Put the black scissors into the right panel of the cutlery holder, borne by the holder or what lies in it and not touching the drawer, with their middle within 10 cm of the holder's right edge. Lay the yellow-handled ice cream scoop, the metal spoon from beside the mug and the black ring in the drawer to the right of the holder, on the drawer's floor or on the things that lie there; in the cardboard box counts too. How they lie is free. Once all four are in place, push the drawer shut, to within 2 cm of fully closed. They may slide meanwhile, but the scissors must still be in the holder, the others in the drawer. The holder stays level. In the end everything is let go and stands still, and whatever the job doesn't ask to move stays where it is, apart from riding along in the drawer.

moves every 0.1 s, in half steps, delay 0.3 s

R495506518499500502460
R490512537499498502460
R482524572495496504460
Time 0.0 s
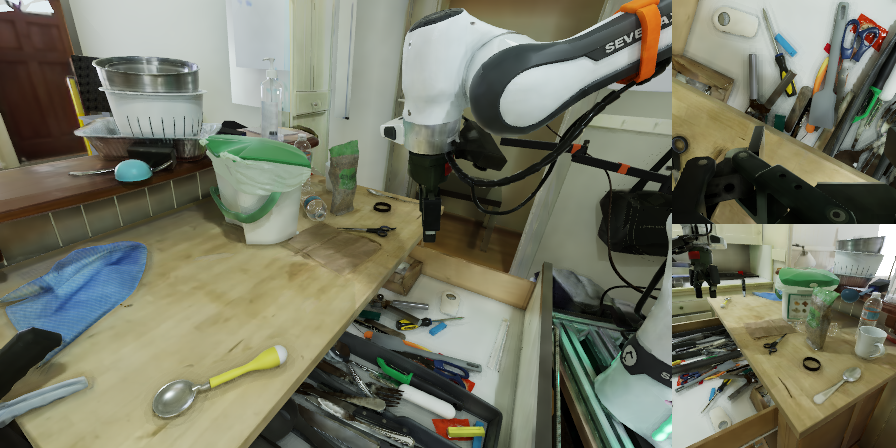C528 R548575387520596518486521403088e645474345

R475532603494494506464
R466540636490492508474
R457546656488490511484
R450548663484488513493
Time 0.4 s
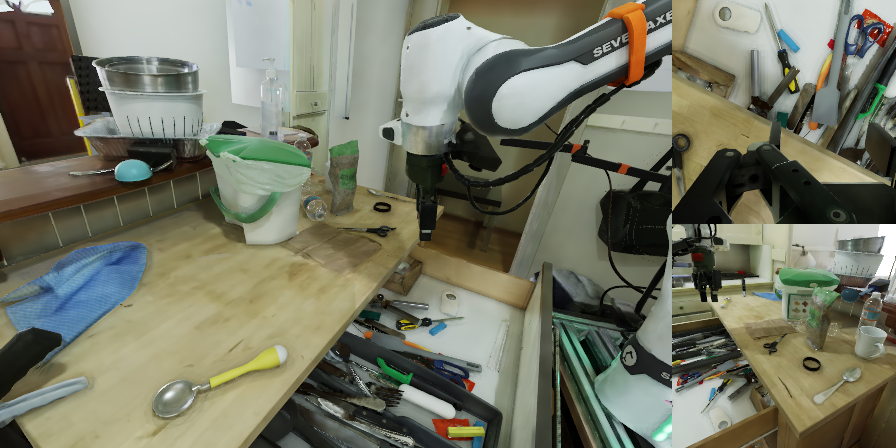C528 R546579395517597516487518403052e642474348

R447550664483488515500
R443550664483488515500
R440552664484488513500
R441548655485488512500
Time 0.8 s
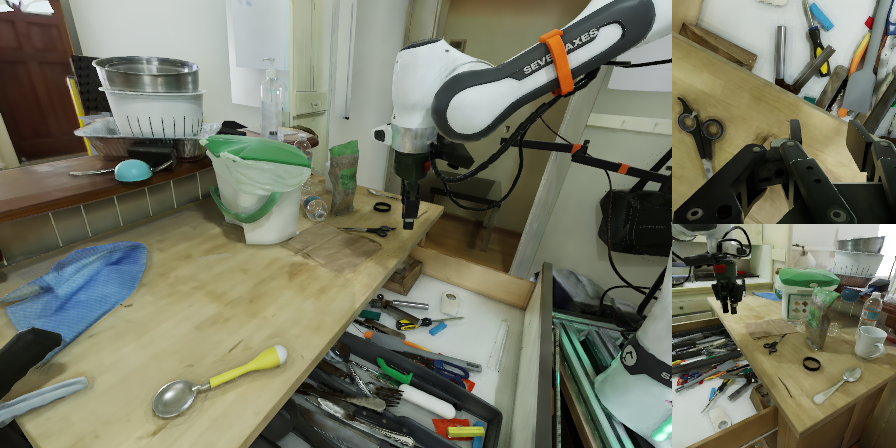C528 R543585416510599510490511401040e634476354

R442546646488490511500
R447538621490492508500
R454528599494492506500
R463516564497494505500
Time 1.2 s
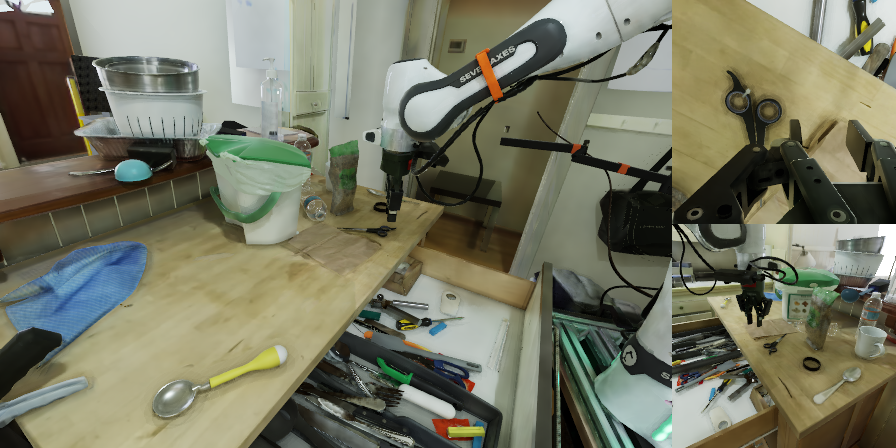C528 R537593440503600502494502400040e621482365

R474504536
R482496517
R486490510
R490490508
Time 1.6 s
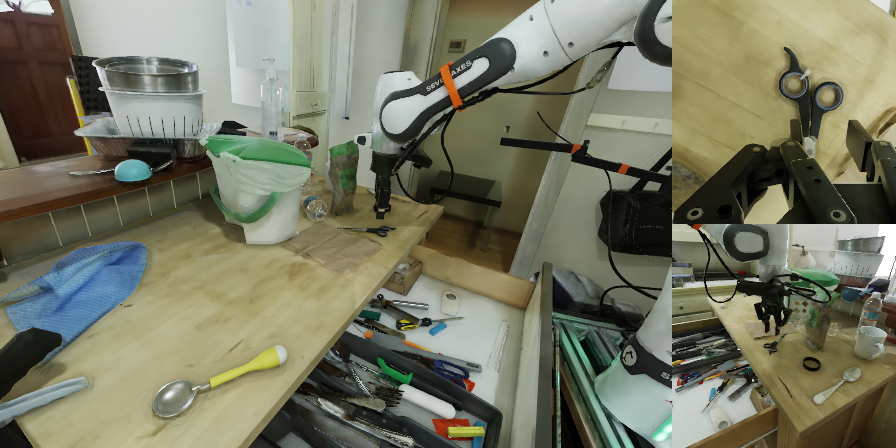C528 R534597449501600501496501400040e614486371

R491492506
R495494504
hold
hold
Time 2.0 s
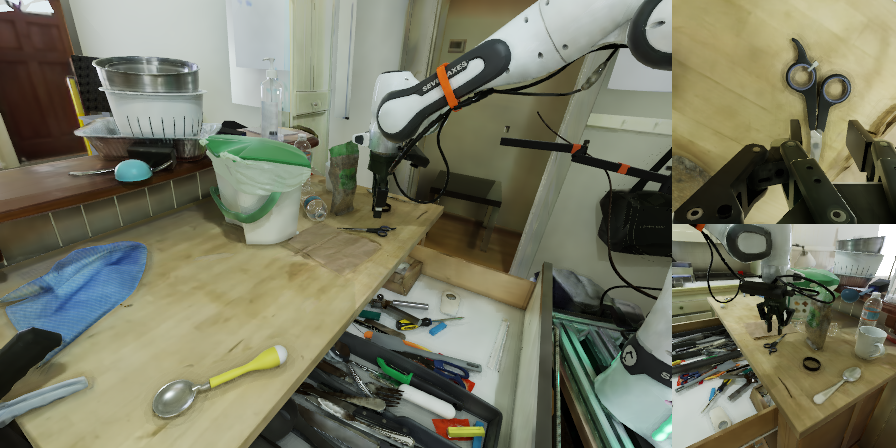C528 R532596450500600501497501400040e613487372

hold
hold
hold
hold
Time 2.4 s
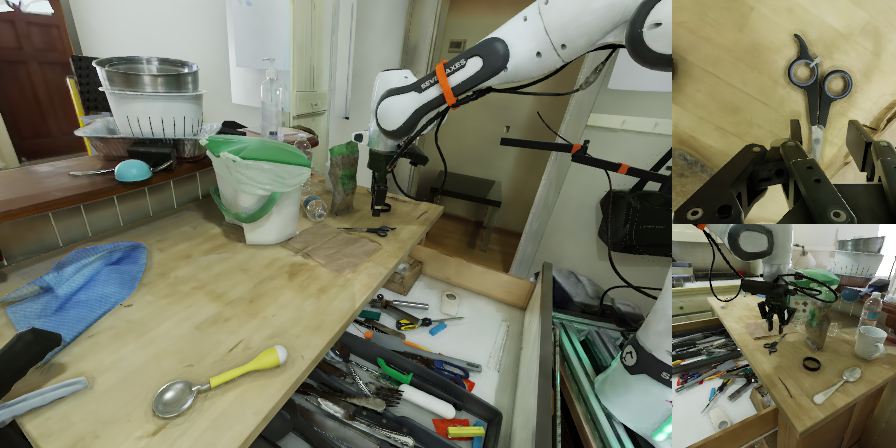C528 R532596450500600500497500400040e613487372

hold
R491518496
R481538492
R477560492500498500500
R473574494
R477568499
R482556502
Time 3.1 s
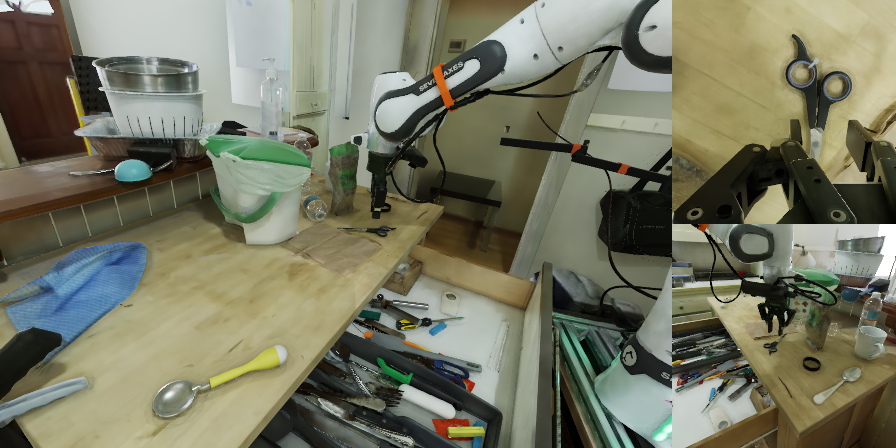C528 R531599449501600499498499400040e612488373

R486532503
R488514504
R489502502
R489496502
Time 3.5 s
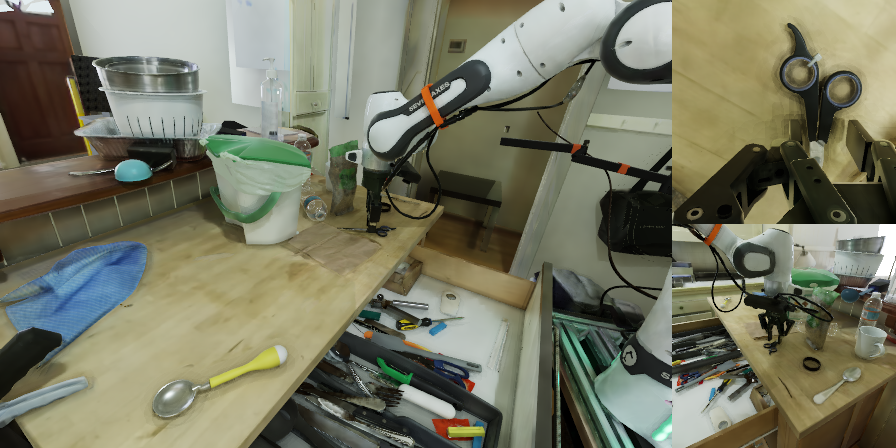C528 R530609448502600499498499400040e608491375

R490498501
R492498502
R493500500
hold
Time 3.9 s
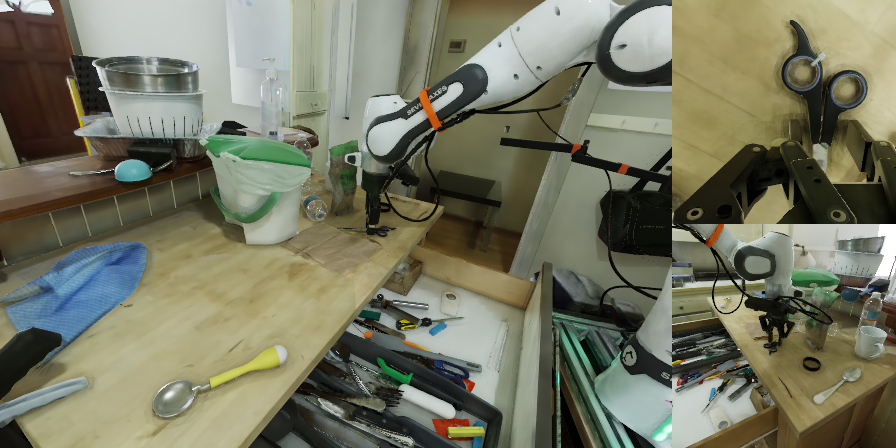C528 R529609449501600499498499400040e607492376

hold
R502502497
R505502496
R505502496
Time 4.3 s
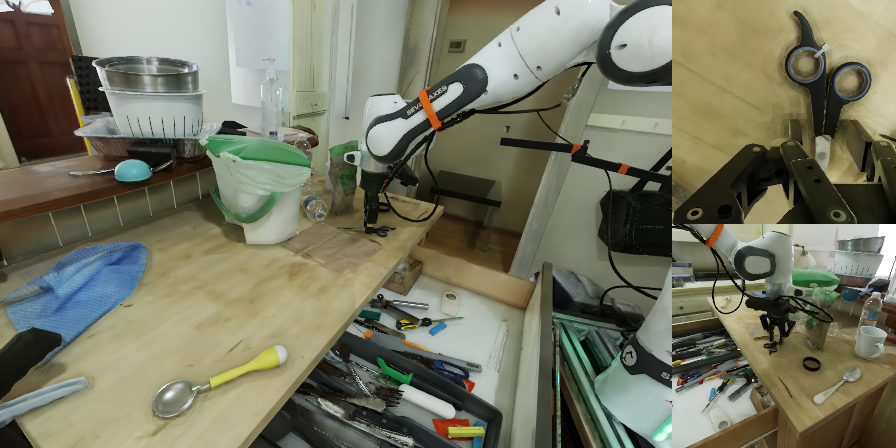C528 R528609449500600500499500400040e607492376

R504502498
R502500497
hold
hold
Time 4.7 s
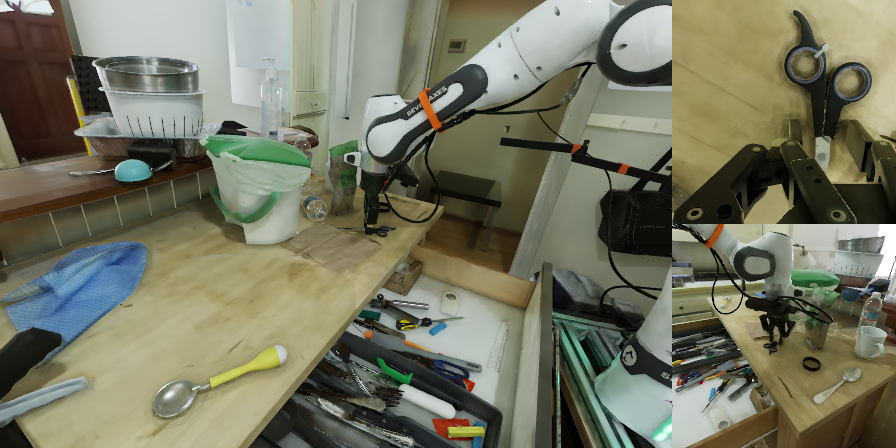C528 R528610449500600500499500400040e607492376

hold
R501496498500500500460
R501496498500500500460
R501496498500500500463
R503498499501500498473
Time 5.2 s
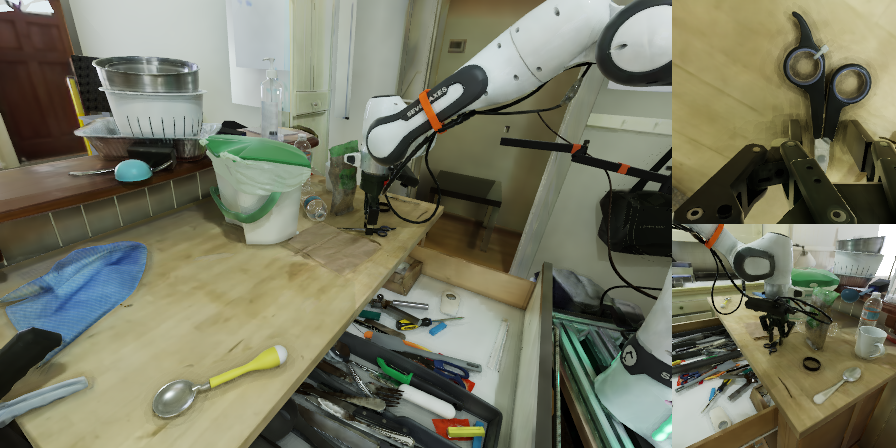C528 R528610449500600500499500400032e607492376

R503498499499500497478
R503498499499500497479
R503498499501500498479
R504498501
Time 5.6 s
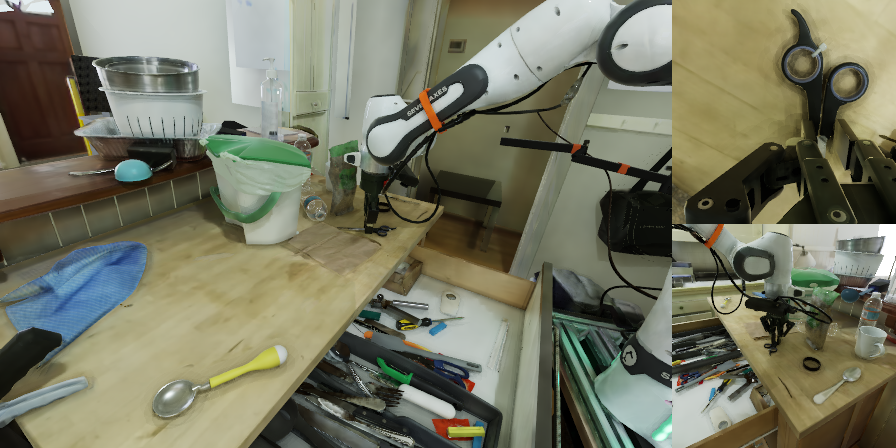C528 R528609449500600500498500400022e607492375

R504498501
R504498501
R504498501
R504498501
R504498501
R504498501
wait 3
R500478500
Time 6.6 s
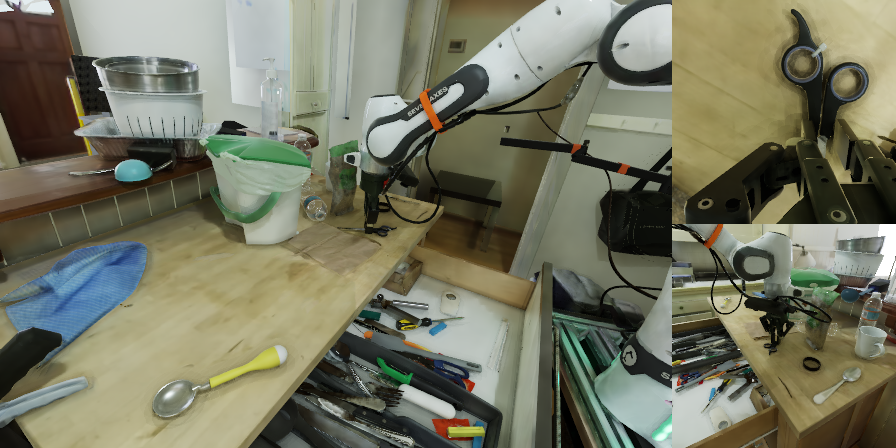C528 R528609449501600501498501400022e608491375

R500456500
R505424474497502501490
R509398451499504502490
R520416401499514502490
R534444357500522500490
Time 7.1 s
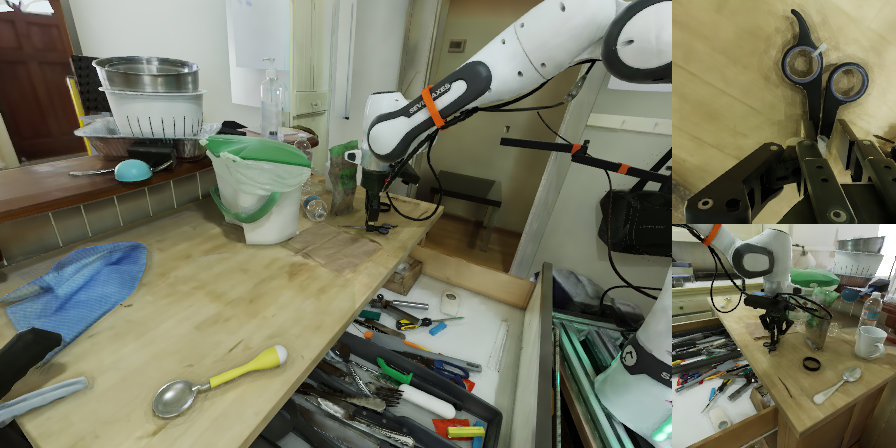C528 R529605448501600500498500400022e610489373

R545476326500530500490
R552494312500534500490
R551500313502538504490
R550500318504542505490
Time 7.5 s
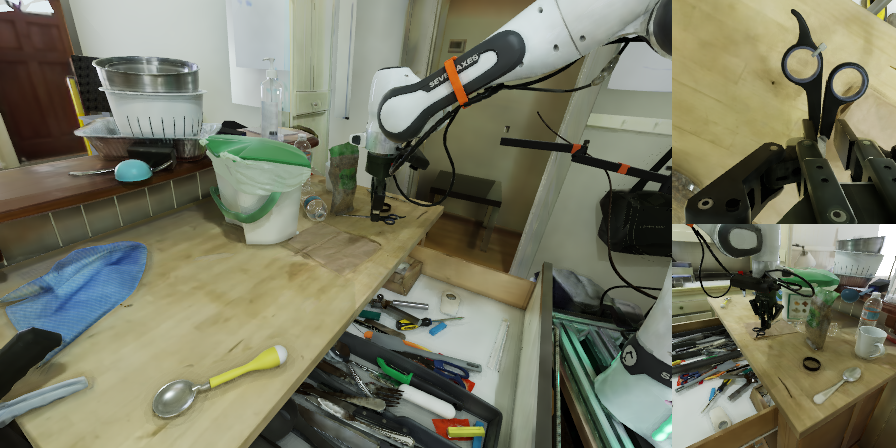C528 R532594432502600499488500401022e619482365

R551498320503542507490
R550494322503542507490
R548498325504538508490
R545504329504534508490
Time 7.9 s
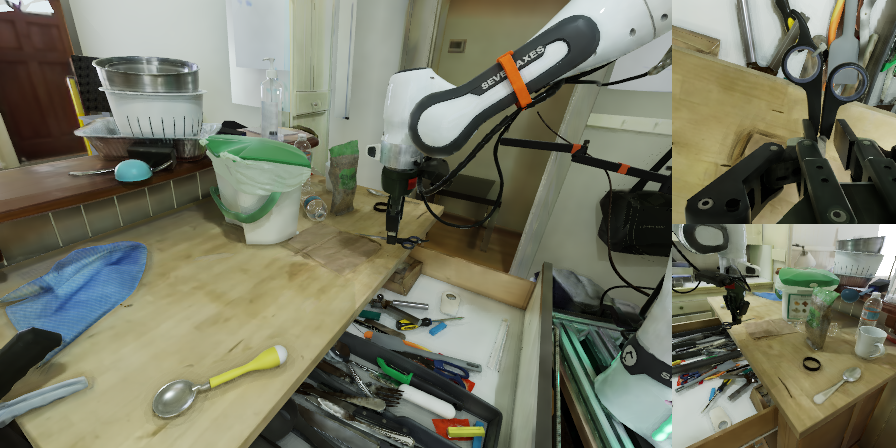C528 R539595403504600498468500405022e632476354

R542532338504524508490
R539558346503516507490
R528600373500510507490
R519630398498506506490
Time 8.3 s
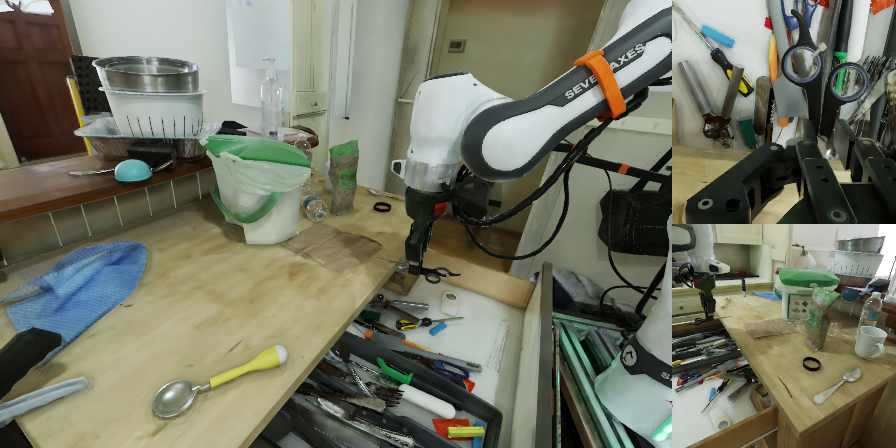C528 R547597373503600500452502412022e644474346

R507658435498504506490
R494678462498504503490
R485676483
R478670493
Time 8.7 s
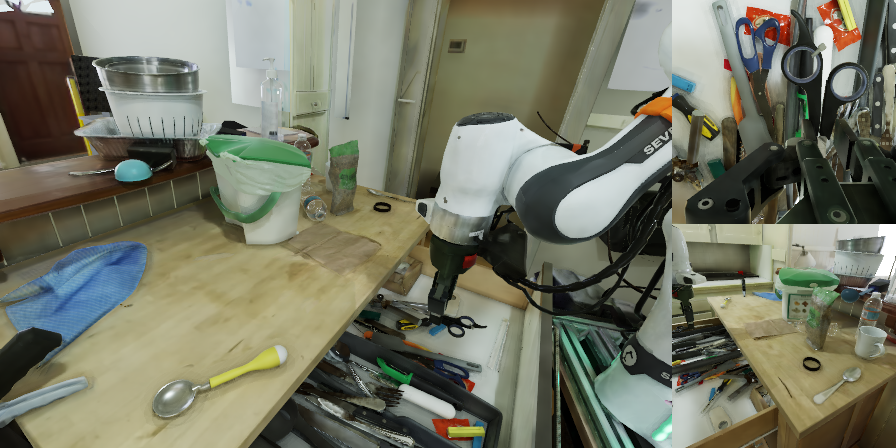C528 R553615357501600502450502414022e640475345

R473638497
R471610505
R467580507
R465560506
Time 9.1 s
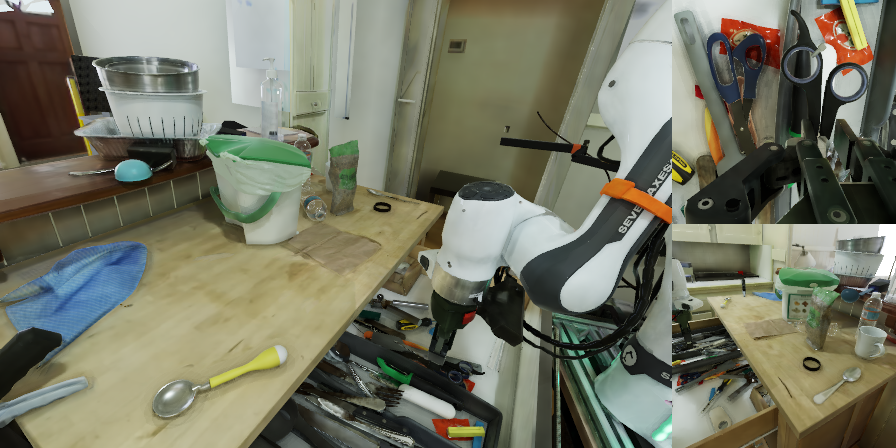C528 R555635355501600502450502414022e624478349

R466540504
R468526501
R469516499
R471510500
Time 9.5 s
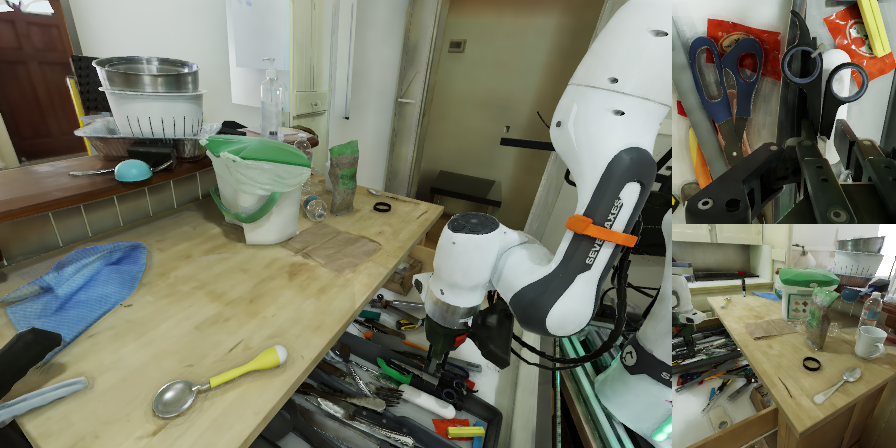C528 R554645356502600501449502414022e612482353

R473510501
R477510502
R486510500
R493506500
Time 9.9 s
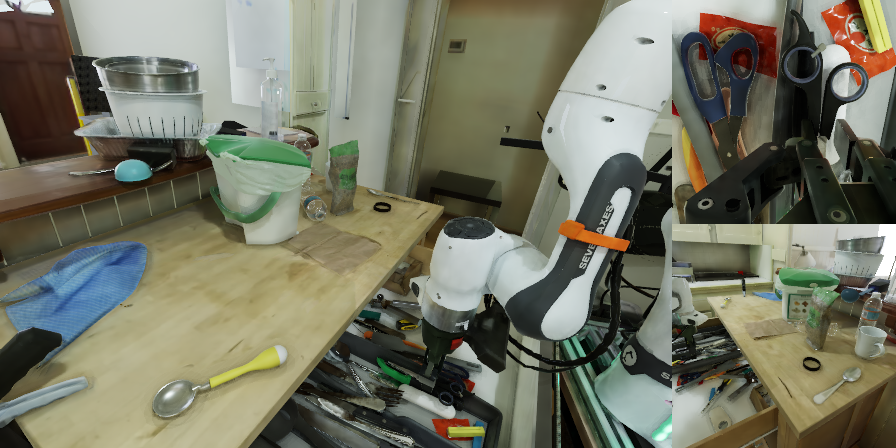C528 R552645356501600501449501414022e610484353

hold
hold
hold
R503496499
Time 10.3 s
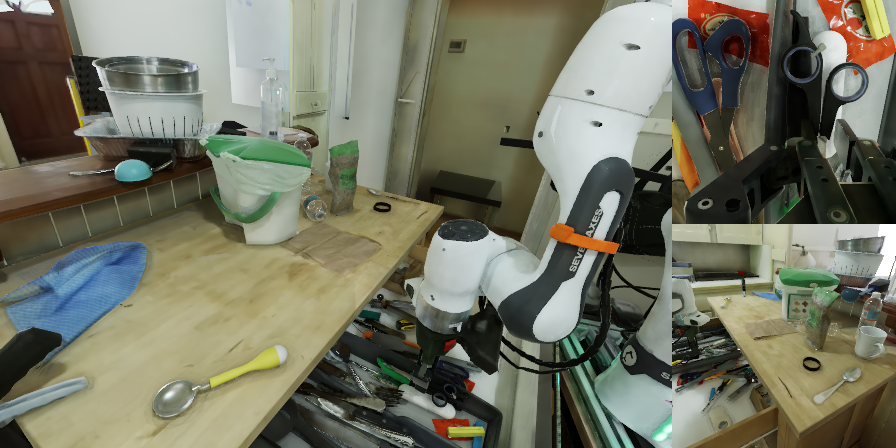C528 R550647356501600500449501414022e608485353

R503496499
R503496499
R503496499
R503496499
R503496499
R503496499
R503496499500500500521
R503494499500500500521
R503474499500500500521
R503454499500500500513
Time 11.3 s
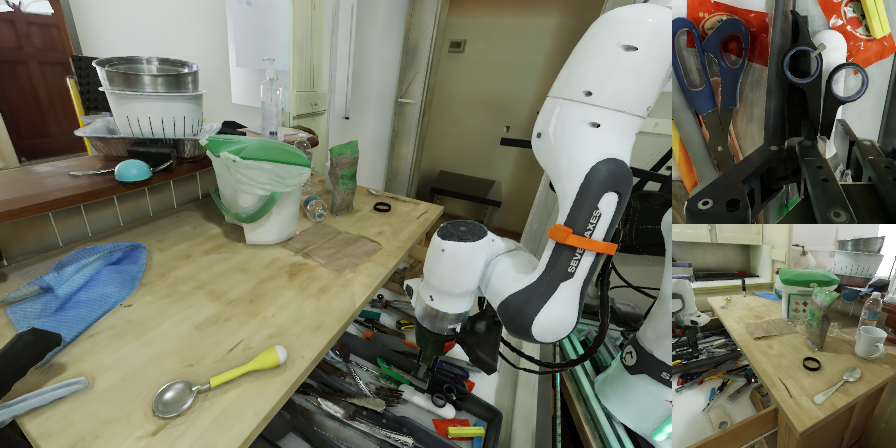C528 R550647356501600500449501414022e608485353

R506416499
R507386500
R501352498498496499500
R497330498498492499500
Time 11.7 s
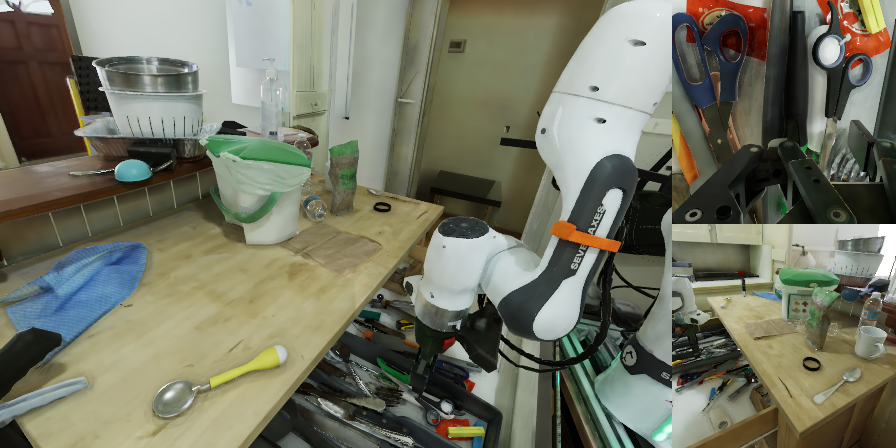C528 R549641355500600501448500415043e615481351

R478324490498478499500
R460326484498464499500
R429346470498452499500
R403368458498442496500
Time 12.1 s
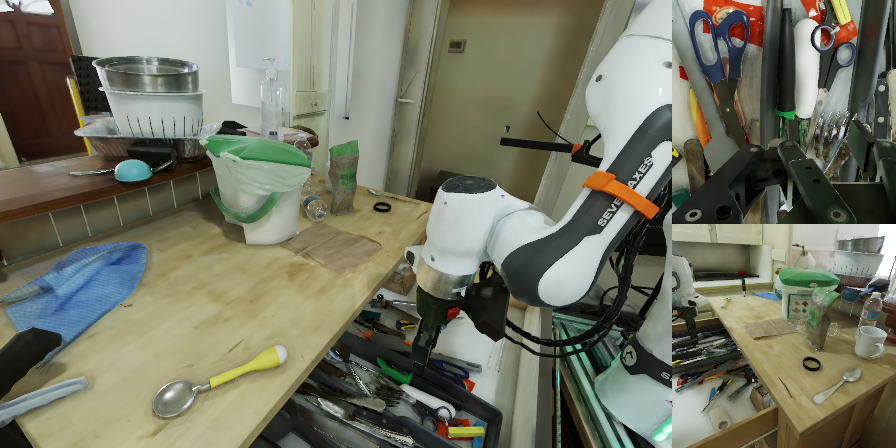C528 R545618355499600501452501412043e631476346

R376404445494434494500
R356432439494428491500
R338468437494424491500
R325494438495422489500
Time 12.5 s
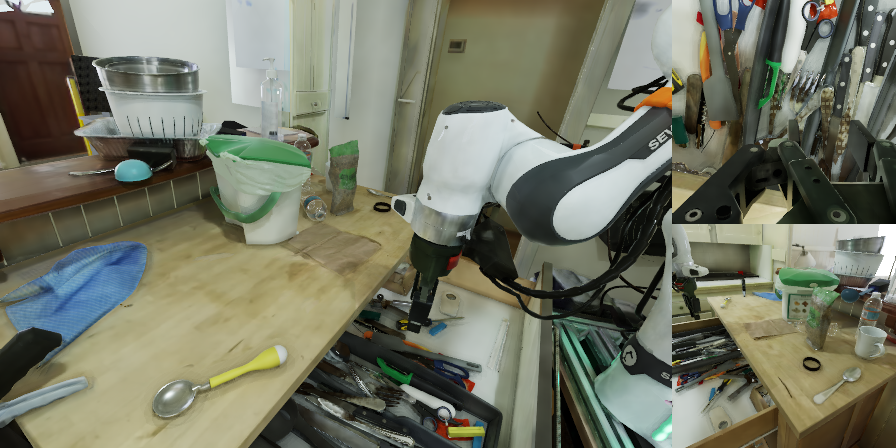C528 R532596350497600503478502402043e638474344

R317518440496424488500
R313530439496424488500
R308536439497430491500
R308536439497434491500
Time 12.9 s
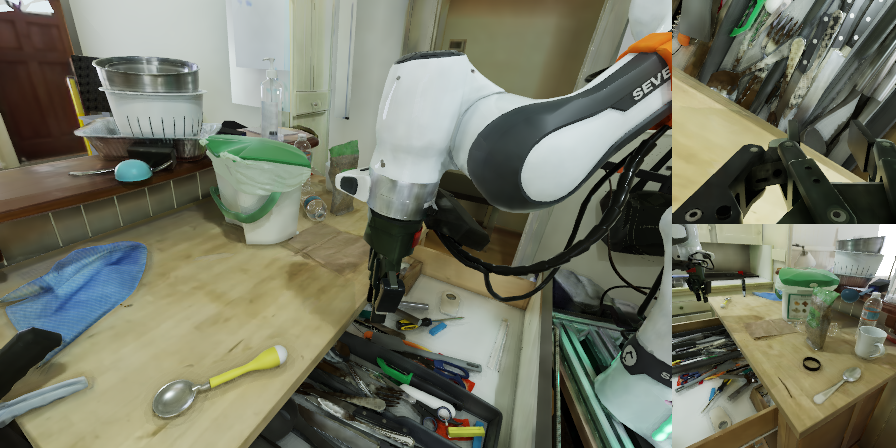C528 R511590341496600503515503401043e623478345

R318532443497446491500
R327530446496454492500
R355528455496470492500
R380526464496482492500
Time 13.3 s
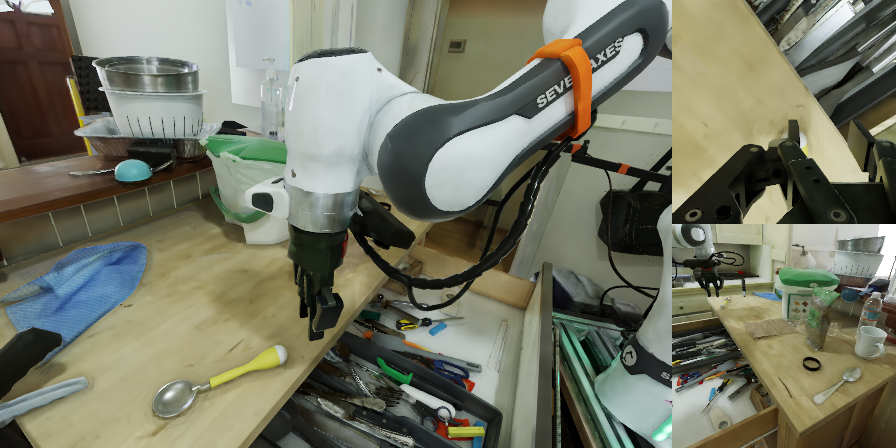C528 R486591333497600503544504410043e603488346

R419524478494490494500
R447520487494492494500
R469518496494494494500
R482514498496494495500
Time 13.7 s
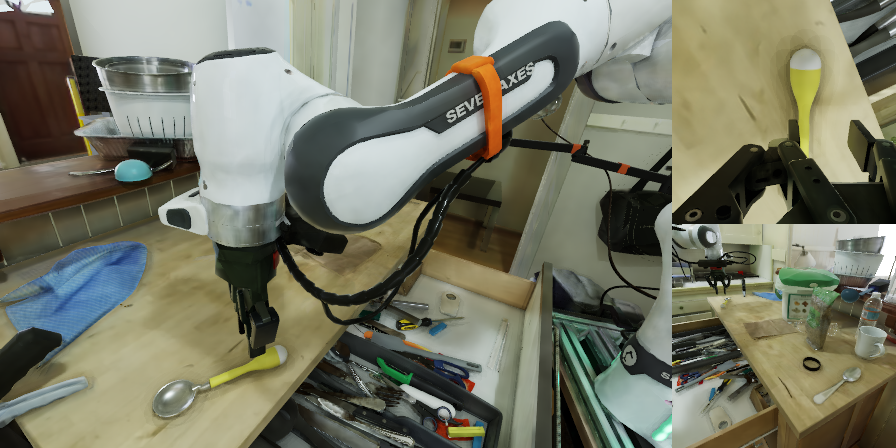C528 R472593328498600502551503414043e590498346

R487514498496494495500
R491514496496494495500
R491514496496494495500
R491512496
